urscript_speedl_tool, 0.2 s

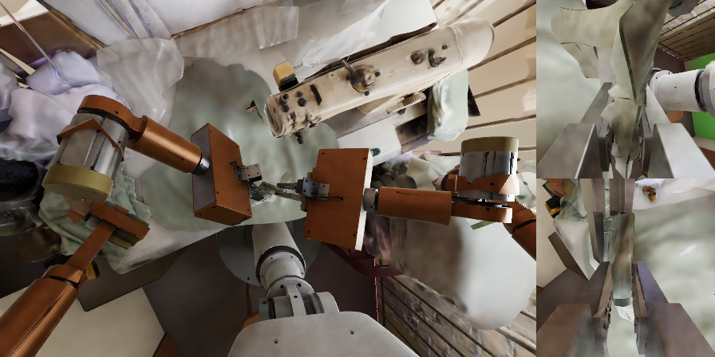R 62 421 -38, -77 64 4, 25 23 94, 8. L 10 450 -47, 58 72 -37, 17 -56 -81, 9. Camera 680, 8 100 -4, 100 -8 0

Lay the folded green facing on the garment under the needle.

speedl(in_tool([0.000, 0.000, 0.000, 0.00, 0.00, 0.00]), a=5) # right
rq_move(116) # right
speedl(in_tool([0.000, 0.000, 0.000, 0.00, 0.00, 0.00]), a=5) # left
rq_move(255) # left
